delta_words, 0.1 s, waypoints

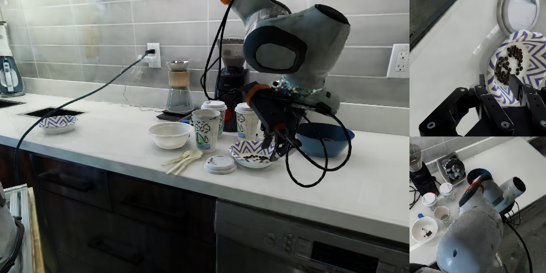R 166 274 629, -15 91 38, -32 -41 86, 37. Camera 338, 0 35 94, 100 1 0

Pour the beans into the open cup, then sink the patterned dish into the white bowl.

R down 15 away 5 tipaway 1 cw 1 tipright 1 open 1
